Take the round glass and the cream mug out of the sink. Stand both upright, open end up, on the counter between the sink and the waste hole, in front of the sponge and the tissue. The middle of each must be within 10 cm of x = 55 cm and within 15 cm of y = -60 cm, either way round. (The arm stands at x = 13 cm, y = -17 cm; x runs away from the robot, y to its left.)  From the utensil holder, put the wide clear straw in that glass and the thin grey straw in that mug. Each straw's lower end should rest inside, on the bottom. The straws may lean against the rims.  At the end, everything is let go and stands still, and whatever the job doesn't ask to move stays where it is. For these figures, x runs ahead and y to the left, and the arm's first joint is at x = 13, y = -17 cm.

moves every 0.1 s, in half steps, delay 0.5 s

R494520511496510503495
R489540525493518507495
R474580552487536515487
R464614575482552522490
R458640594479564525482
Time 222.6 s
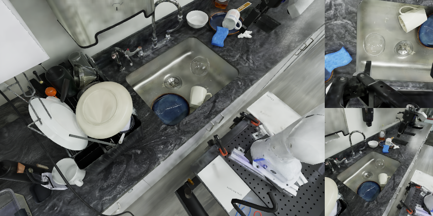C563 R582620398483598511428496430087e638549279

R454654603475570526489
R453658608474572524480
R449656610474572524489
R448652613474570524479
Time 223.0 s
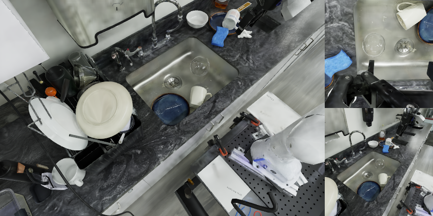C563 R580628402478597509420488441072e634547285

R446650615476568523489
R442652608481558518485
R438654596484548513494
R438642576491532508494
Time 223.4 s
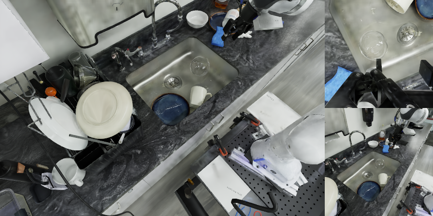C563 R573651415467594506408469475051e623546303

R439628559496518503500
R450598545500508502500
R461570537
R475536530
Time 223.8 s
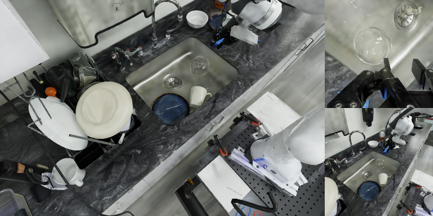C563 R566674427458590506410457509034e608551323

R487512525
R494500522
R497494517
R498496513
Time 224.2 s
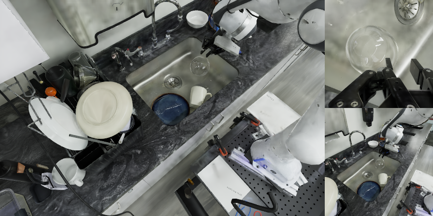C563 R558692432458590506411457518034e598559335

R499500506
hold
R500504498
R500504498
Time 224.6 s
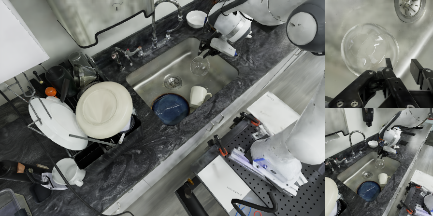C563 R557694434457590507412456517034e596562338

hold
hold
hold
hold
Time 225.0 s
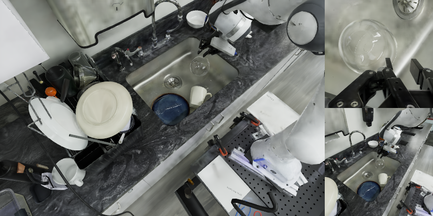C563 R556693435456590508412456517034e596562338

hold
R492518502
R482536502
R470560504
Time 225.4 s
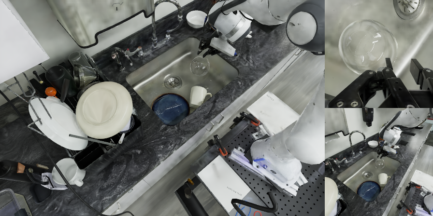C563 R556694435457590508412456517034e596562339

R461580508
R464580512
R468574515
R475558515
R479546517
R487526515
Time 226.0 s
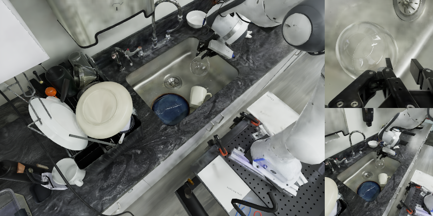C563 R553699434456590508412455517034e593565341

R492512512
R496502509
R497498507
R497498505
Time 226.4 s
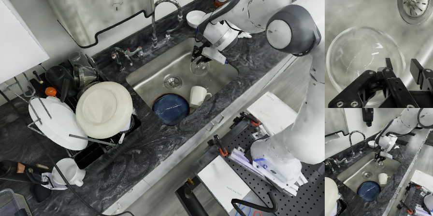C563 R549710435457590507412456517034e589571346

hold
R500502498500500498466
R500502498500500498466
R502502498500500498470
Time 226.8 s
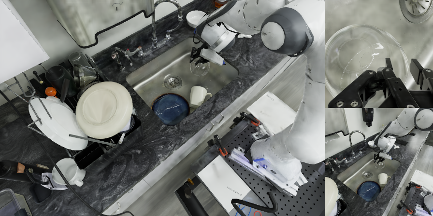C563 R548712436457590508412456517034e588573348

R502502498500500498479
R502502498500500498489
R502502498500500498495
R502502498500500498495
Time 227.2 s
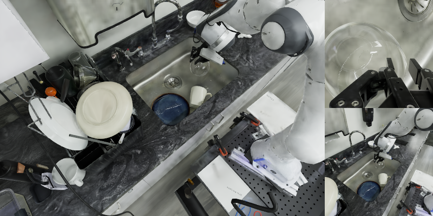C563 R548711436457590508412456517021e588573348

R502502498500500498495
hold
R502502498
R502502498
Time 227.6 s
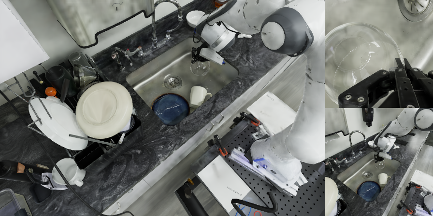C563 R547711437457590508412456517005e588573348

R502502498
R504502497
R504502497
R504502497
R504502497
R504502497
R504502497
R504502497
R504502497
R502502498
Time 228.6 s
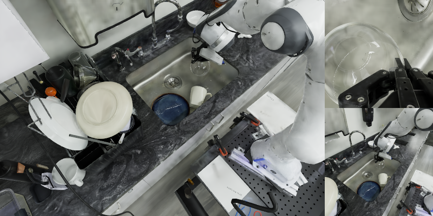C563 R547711437457590508412456517005e588573348

R502502498
R502502498
R502502498
R502502498
R502478498
R501454496
R501402496
R496352493
R496304489500502508495
R496274480500502510495
R510268471498502511495
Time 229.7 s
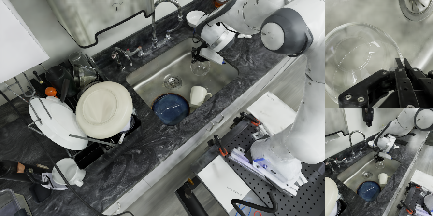C563 R548711437459591508411458517005e588572346

R523274465498502511495
R566310474498508509495
R603346485498514509495
R639400500498520509495
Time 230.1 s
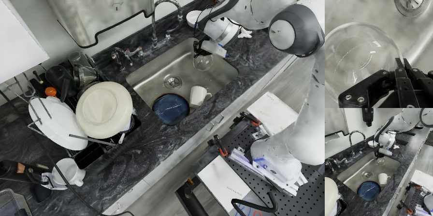C563 R550694439461592509410460517005e592565340

R658440513500522508495
R666464521499522506495
R662472526499520506495
R659472531501520506495
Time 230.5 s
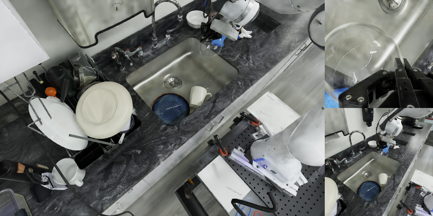C563 R558667438461591510411459520005e603554328

R657470537504520507495
R655470542504518507495
R655472548504518507495
R649484557504516507495
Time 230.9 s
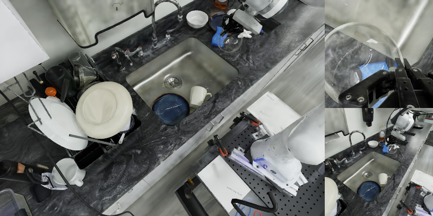C563 R586664441462591515415459533005e611551325

R643496563506514509495
R619516563506510507495
R600530561506504507495
R567530556506500507495
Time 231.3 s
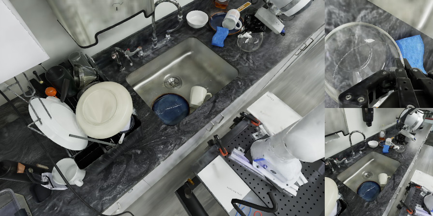C563 R613664444465592519420460544005e615552327

R541522551506496507495
R515502546507496507495
R496484542508494509495
R487472535510494510495
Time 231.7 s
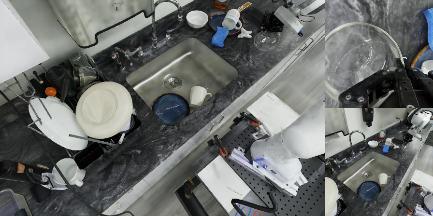C563 R636668448467592521424460552005e617555334

R484464532510496510495
R486464529510496510495
R485466528510496510495
R488470521508496509495
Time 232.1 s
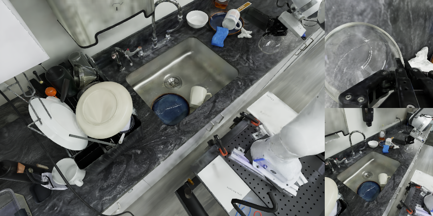C563 R643675451468593520424462553005e617560341

R492480512505498505495
R495490505
R494496499
R495498497
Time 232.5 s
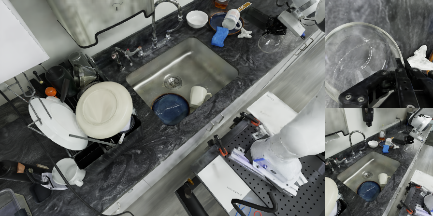C563 R642673453466591522424459551005e617560342

R497498496
R499498496
R499498496
R499498496
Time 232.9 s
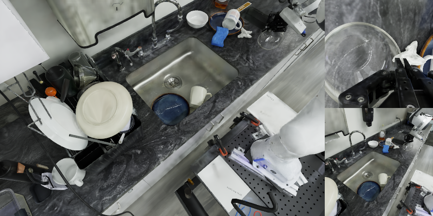C563 R642671455464590524424457549005e618560342

R499500496
R499502494
R501502494
R501502496
hold
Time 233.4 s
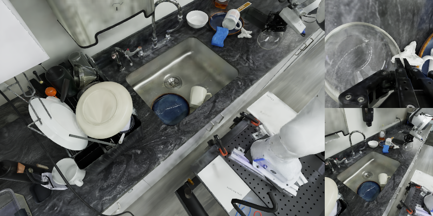C563 R641671455463590524424456549005e618560342

hold
hold
R500510500
R500518500
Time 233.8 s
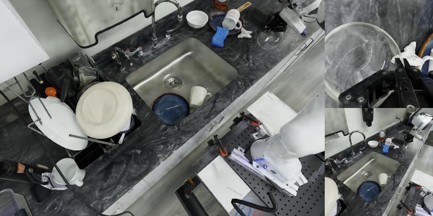C563 R641671455463590524425456549005e618560342

R500528502
R501532504
R504528507
R506524511
R509518514
R511516516
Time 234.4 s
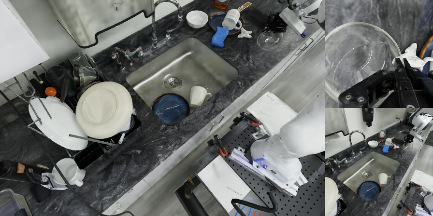C563 R641672454463590523425456550005e618560342

R509514514
R506510511
R504504509500500500527
R504500507500500500527
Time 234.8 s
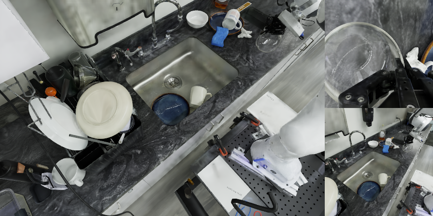C563 R640674453462590523425456550005e618560342

R503500505500500500525
R500502502500500500516
R498502498498500500507
hold
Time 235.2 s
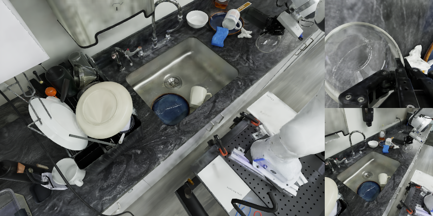C563 R641675454463590524425456549007e618561343

hold
hold
hold
hold
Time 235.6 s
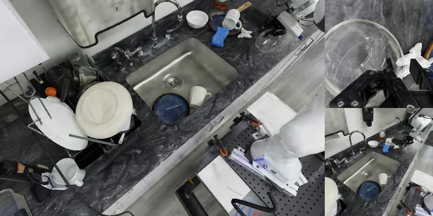C563 R642675455464590524425457549032e618561344

hold
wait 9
R511476494
R520456488
R505418462492494502500
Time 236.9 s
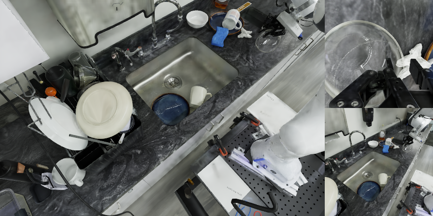C563 R641676455463590523425456550032e618561344

R484388440487488505500
R430392416475480507500
R386410403467476509500
R358460394464474503500
R349502392463474499500
R349540388465476497500
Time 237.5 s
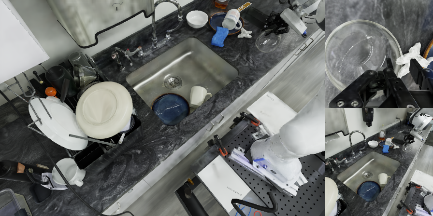C563 R643668452463591519424458550032e619559341

R352556385466476495500
R358562384466478495500
R362560383468478492500
R364560385469478490500
